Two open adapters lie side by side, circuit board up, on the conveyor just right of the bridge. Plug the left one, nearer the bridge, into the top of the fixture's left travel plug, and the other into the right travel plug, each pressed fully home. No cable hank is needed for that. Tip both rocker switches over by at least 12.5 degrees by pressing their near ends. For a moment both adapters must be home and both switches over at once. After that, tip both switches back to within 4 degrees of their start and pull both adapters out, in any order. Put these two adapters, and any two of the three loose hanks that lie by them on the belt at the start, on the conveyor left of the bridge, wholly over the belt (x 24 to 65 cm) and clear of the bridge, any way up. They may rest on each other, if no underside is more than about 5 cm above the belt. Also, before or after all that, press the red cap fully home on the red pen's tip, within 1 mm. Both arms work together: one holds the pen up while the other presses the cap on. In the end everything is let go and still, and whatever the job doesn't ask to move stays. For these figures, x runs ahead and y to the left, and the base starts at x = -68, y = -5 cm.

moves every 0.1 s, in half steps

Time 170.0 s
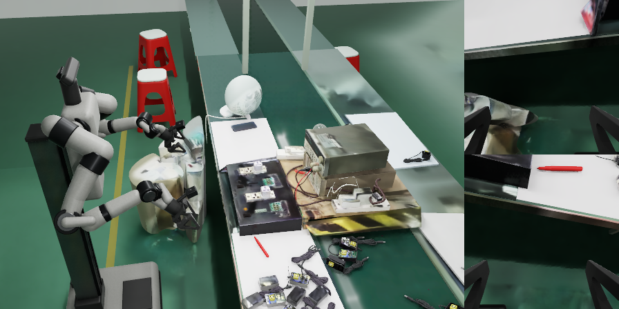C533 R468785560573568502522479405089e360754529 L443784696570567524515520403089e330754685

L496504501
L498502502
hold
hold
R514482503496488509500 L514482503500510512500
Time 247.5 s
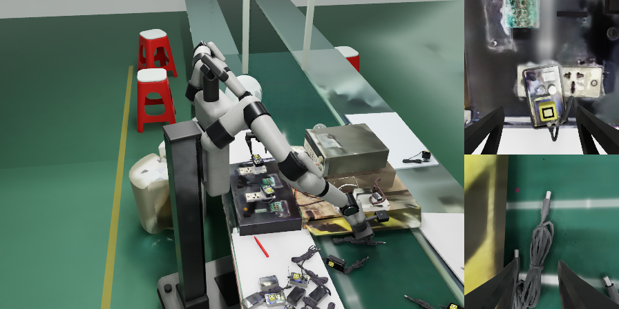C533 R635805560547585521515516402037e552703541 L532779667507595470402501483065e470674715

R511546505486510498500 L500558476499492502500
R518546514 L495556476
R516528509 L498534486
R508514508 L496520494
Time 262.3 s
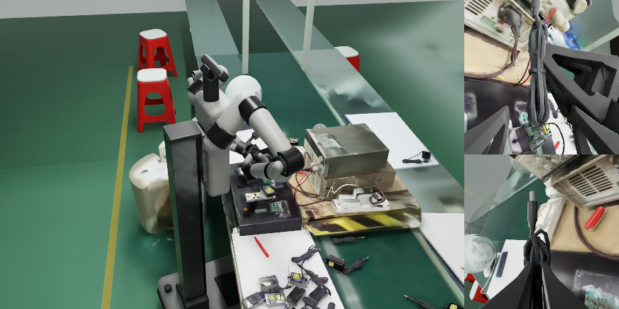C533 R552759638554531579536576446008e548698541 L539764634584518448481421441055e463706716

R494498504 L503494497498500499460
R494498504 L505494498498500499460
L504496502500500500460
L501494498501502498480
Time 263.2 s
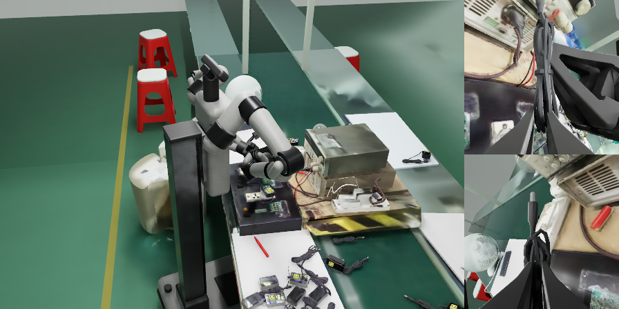C533 R551758639553529580537577448008e548698541 L539764634584519449482421441010e463706716

R499504497 L500494496
R499506497 L500494496
R499506497 L500494496
R499506497 L500494496
R499504497 L500494496
R499506497 L500496496
R499506497497500501533 L500496496
R499506497497500501533 L500496496
R499506497497500501526
R502504496500500500506 L499520513504496506491
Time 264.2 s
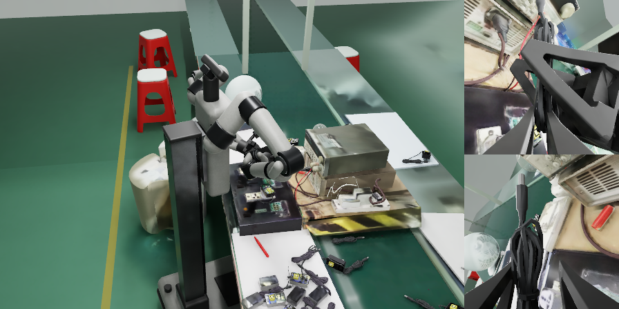C533 R551758639552529580537577448039e548698541 L540760632583514446477421444010e463706716

R502504496 L498522514504496506491
R502504496 L498514510502496505491
R502502496 L499510506
R488492473 L498506504
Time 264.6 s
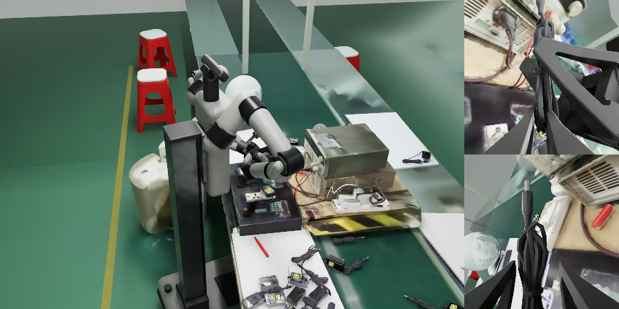C533 R550758638552530580537577448039e547697540 L540762633584517448480421442010e463706716

R472484449 L499504502
R467476437
R493472442497502497500 L477496518
R508478438493500497500e422420439 L452490535
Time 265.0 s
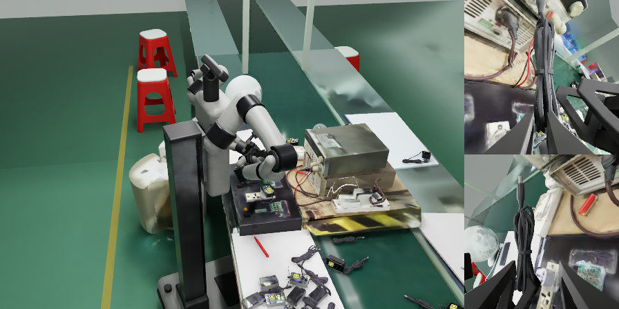C533 R544756627550533580536576446039e539688532 L537762635584517448481421442010e461704716

R517482436491498496500e406410441 L435488543
R528494427486498498500 L461488553507500499491
R538498429483498499500 L482492560511500500491
R548492430483498495500 L494496563512500503491
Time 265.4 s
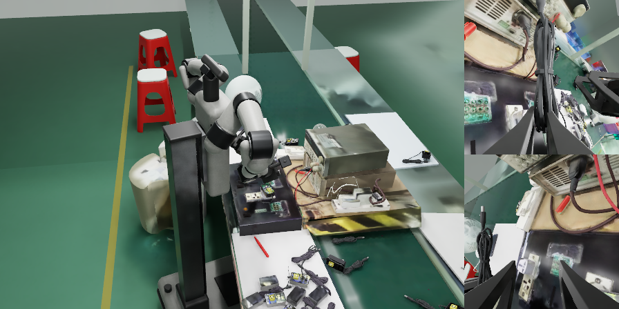C533 R548757613547541578538571440039e521671525 L529762645584521449483423439010e453691716

R547490433483498495500 L503502567512500503491
R545492432485498495500 L514504572514502504491
R545494432485496495500 L522504575515502505491
R531494455489498495500 L513504550512500503491
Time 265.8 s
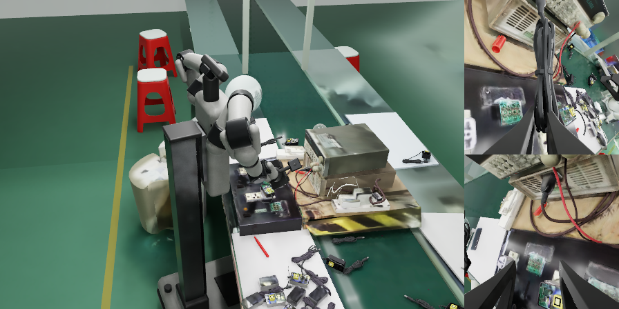C533 R555756601546549574540563434039e507661524 L532763659583528452485428433010e449682715

R529496454488498497500 L512504547510500502491
R530498447487496501500e473476506 L513508556511500505491
R546496431484496497500e471476507 L519508576517500505491
R523502453489498500500 L512502547512502503491
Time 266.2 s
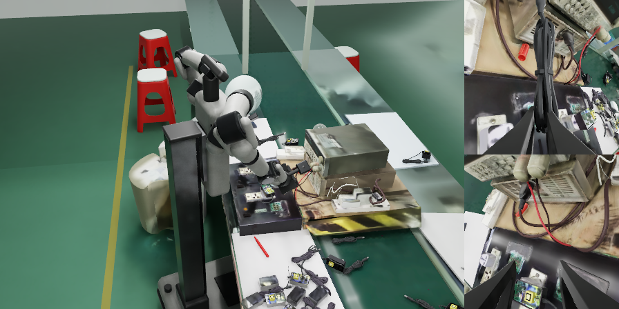C533 R561757591543556571542557429039e502657525 L534765670582535455488433427010e448678714

R521504457489498500500 L511502544510502502491
R534502452487496499500 L514506557511502505491
R546502435484496497500 L521508577515500505491
R527502459490496498500 L514502548510500502491
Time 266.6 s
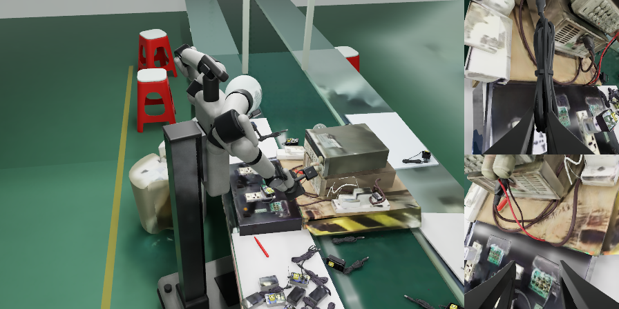C533 R566758581541562566544550426039e501656525 L537767681581541458490439421010e448676713

R527504464490496498500 L510504542509500504491
R535510456486494498500 L513508556511500505491
R545512441482494496500 L521506577515500505491
R525506472492494499500 L515502546510502502491
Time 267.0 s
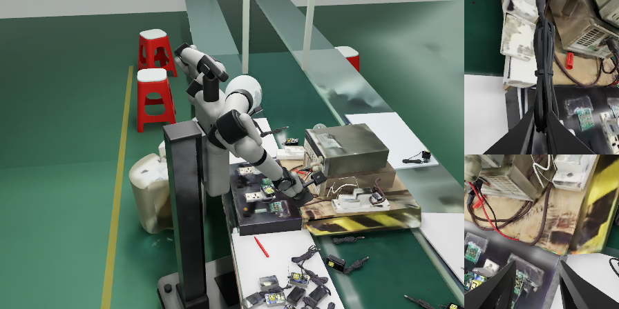C533 R572760572541568561546543422039e503657525 L539769693580547463493446416010e449675714

R525512472491494500500 L514502537508502501491
R534520463487492501500 L518508547511502505491
R546524450483492499500 L524508570515502506491
R526516476489494500500 L518500543510502502491
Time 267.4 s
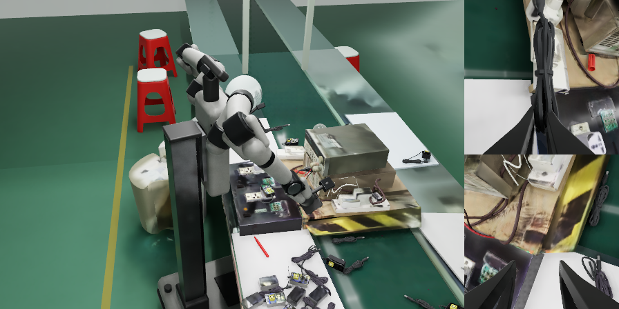C533 R579764563539573556547536420039e508658524 L542771704578553467495453412010e450675714

R525520478489494500500 L518506539508502501491
R537528466485492500500 L521514546509502504491
R551534453481492498500 L526518564515502506491
R547534457483492499500 L529520559515502506491
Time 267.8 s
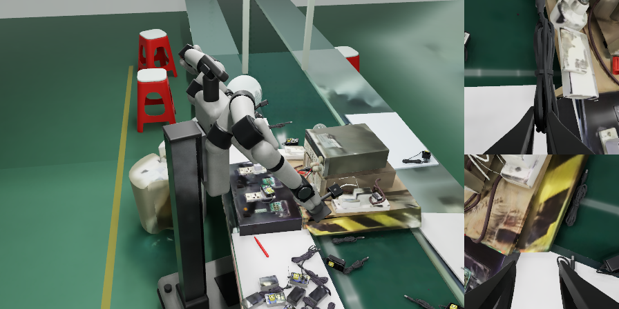C533 R586770556537579550550528418039e515661524 L546773716577558472497459409010e453678716

R545538458482490501500 L529524552515502506491
R547538457482490501500 L532526556515502506491
R548536460483492499500 L531530553514502508491
R545536463485492500500 L532536551514502508491
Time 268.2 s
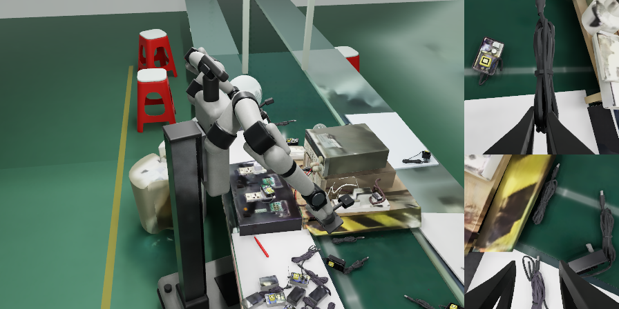C533 R595777546535584541554518417039e524667525 L552778729574564479499469405010e459682718

R546538461484492502500 L532538547515502506491
R547536462482490501500 L534542546515502506491
R547538464483490499500 L535544544514502508491
R545538463485492500500 L538544543514502508491
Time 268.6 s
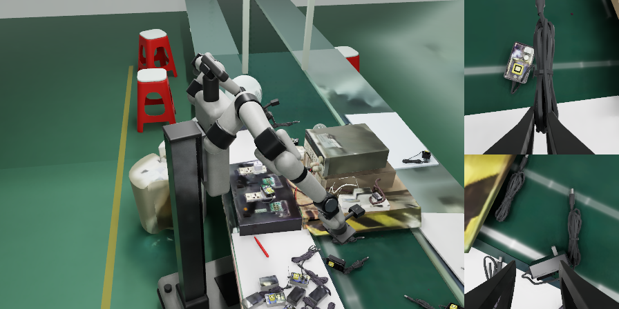C533 R605784536533589531557507418039e532673526 L559785740571569486500480402010e467689719

R527524479491494500500 L526528520507502505491
R525526487491494500500 L525530522507502505491
R534534482488494501500 L529538534512502507491
R544544475487492501500 L538544543515502506491
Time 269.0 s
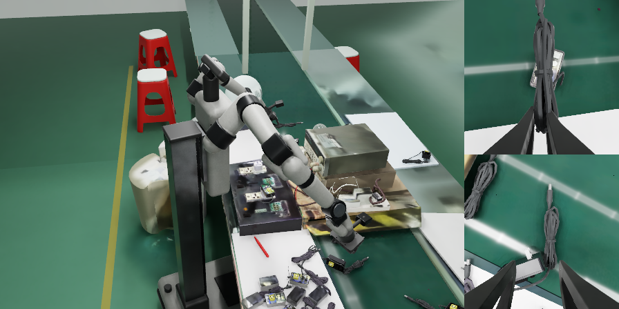C533 R611790530532592524559501419039e537679528 L564790749569572493502489401010e474695719

R526530492493494501500 L528532517507502505491
R518540508 L526534516507502505491
R521552516 L530540531510502507491
R525566522 L537544540512502507491
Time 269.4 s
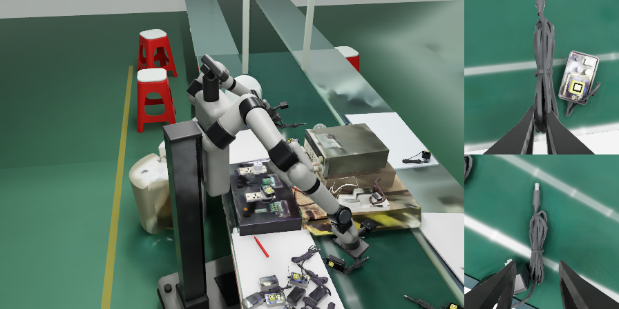C533 R615799529531592522559499420039e543686531 L570796758567575499503497400010e482702717

R514546522 L527532512507504505491
R507518514 L519538497e525538487
R506498507 L513544501501502503491e526542485
R509492500 L503550503
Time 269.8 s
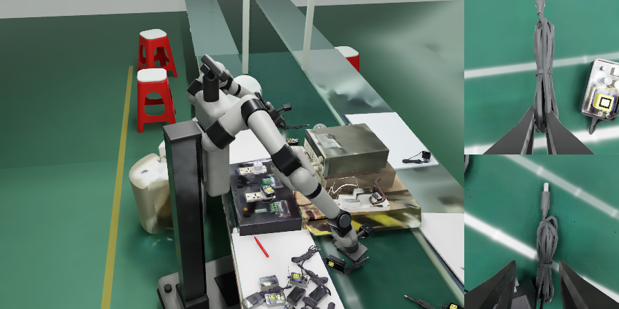C533 R615804532530593523560501420039e545691533 L574800762567575502502501400010e489709715

R508492501 L500548489499502506491
R509492500 L506534487
R506494501 L507524490
R504496500 L504522491
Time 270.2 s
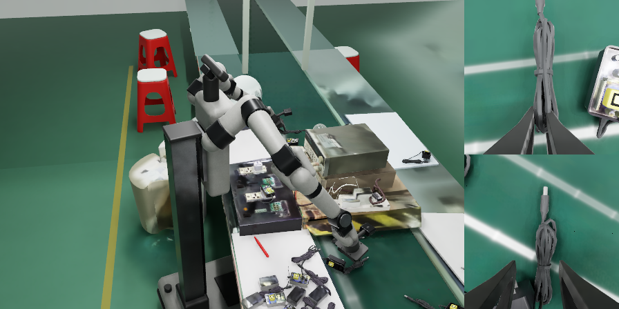C533 R616804532530592523561500421039e545691533 L574807761565576502502501400010e493713712

L500522491
L502522490
L502514490
L502514490
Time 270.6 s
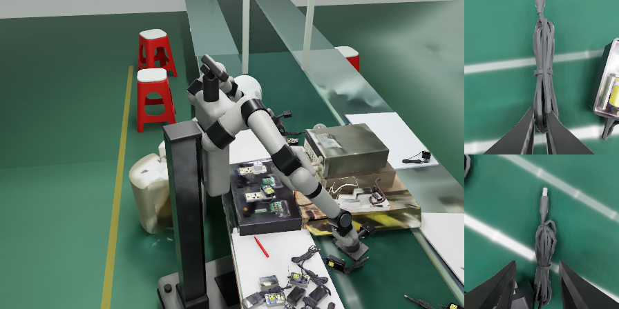C533 R616803532530592523561500421039e545691533 L574810761564577502503501400010e495716711

L501516492
L502514490
L500510489
L501504492
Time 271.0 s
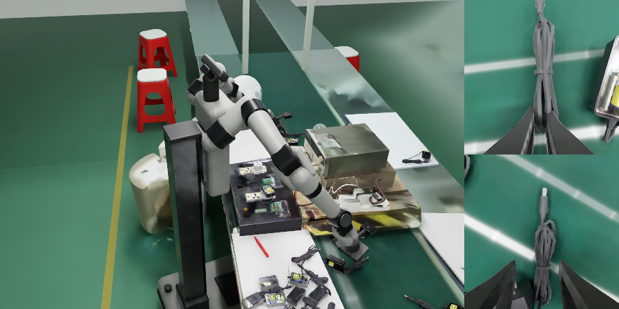C533 R617803532530592523561500421039e545691533 L574811761564576502503501400010e496717710

L501504494
L501504494
L501502494
hold
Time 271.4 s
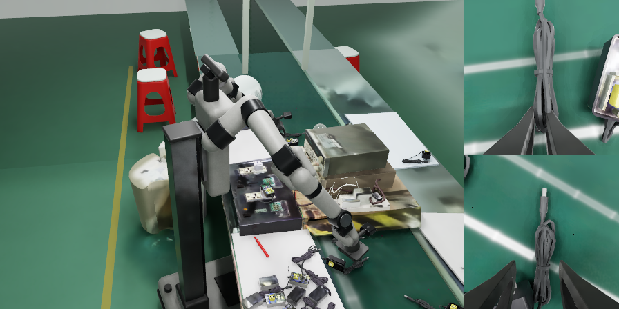C533 R617803532530592523561500421039e545691533 L574812760564577501502501400010e496717710

hold
hold
L498502499500500500521
L500502500500500500521
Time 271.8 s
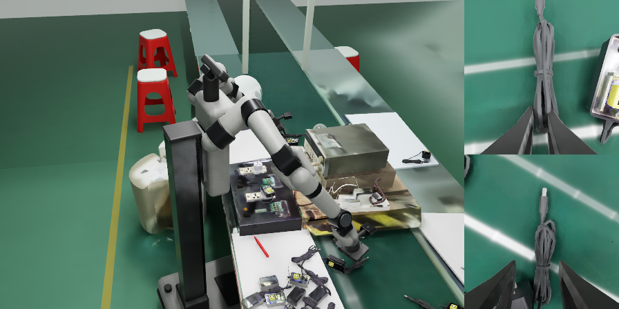C533 R617803532530592523561500421039e545691533 L574812760564577501501500400020e496717710

L500500500500500500518
hold
hold
hold
hold
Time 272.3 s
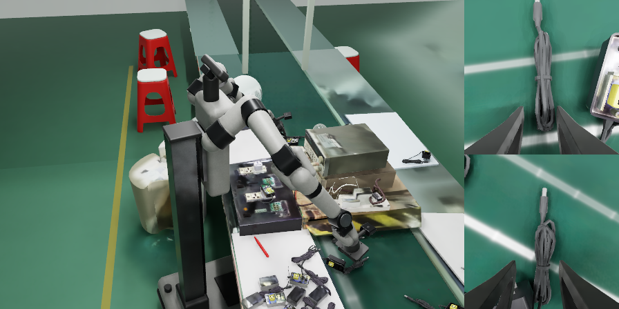C533 R617803532530592523561500421039e545691533 L574812760564577501501500400029e495716711

L487472501
L472446499
L459424515
L472436534505496498500
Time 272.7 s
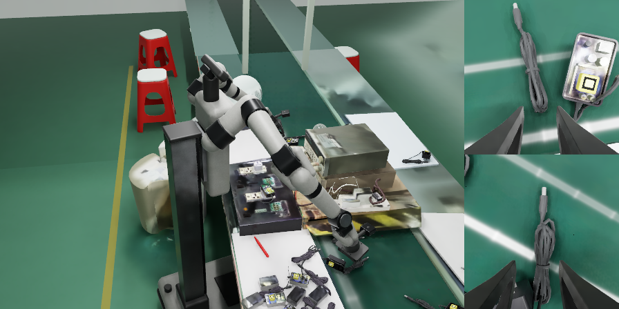C533 R616803532531592523561500421039e545691532 L570804757564576499500499400030e486709715

L474446508504504500500
L472454470502512501500
L470452458501514503500
L473444473506512501500
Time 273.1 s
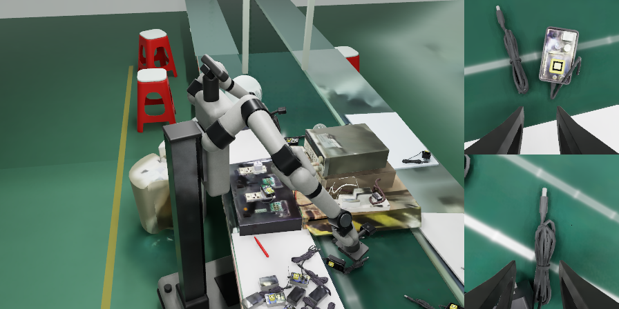C533 R617803532530592523561500421039e545691533 L564797750563578494491499400030e478700718

L476446465506514501500
L478454446504518502500
L483470469502512501500
L483468473504512500500
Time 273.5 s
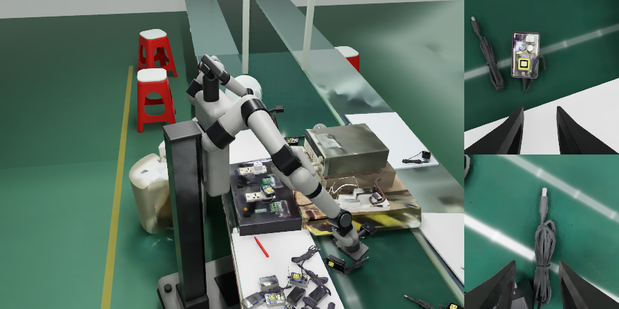C533 R617803532530592523561500421039e545691533 L560791741561578488481500402030e472691719

L478464460506518501500
L477458442504522502500
L489466471504512500500
L486466472504512500500
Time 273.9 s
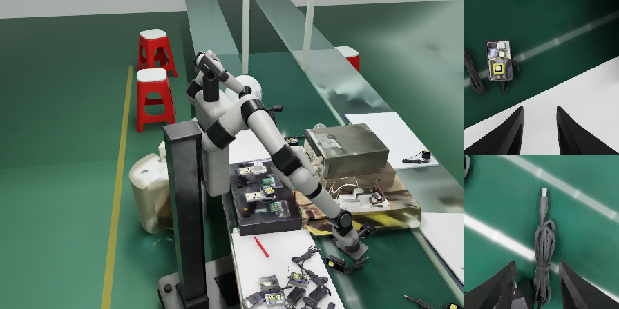C533 R617803532530592523561500421039e545691533 L556785731559579482470501405030e468685719

L478466455504518502500
L473462442504522502500
L485470469504512502500
L483472469505512502500
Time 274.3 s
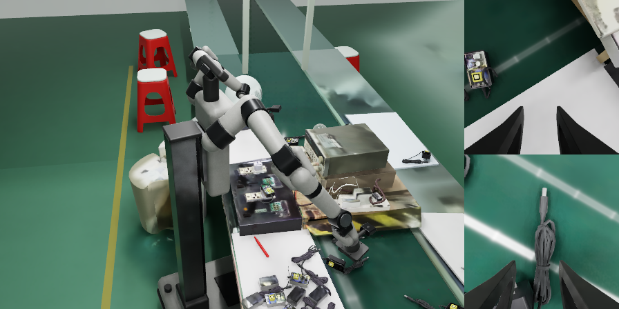C533 R617803532530592523561500421039e545691533 L553780722557579477460502408030e464680717

L477472453505518504500
L475466439503522503500
L486472468502512501500e476484496
L487476466504512502500e477488497
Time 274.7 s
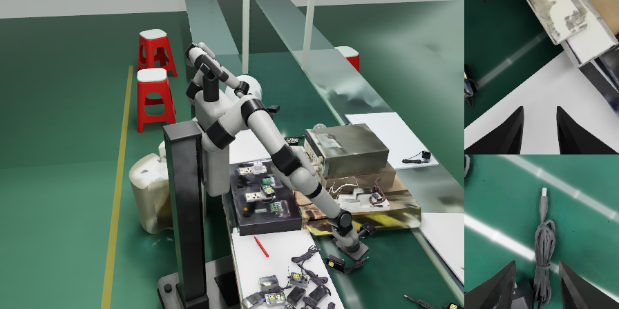C533 R617803532530592523561500421039e545691532 L549774712553580472449504414030e459675716

L480480452505516504500
L472482429502522505500
L486482461502514501500
L493480466504512500506
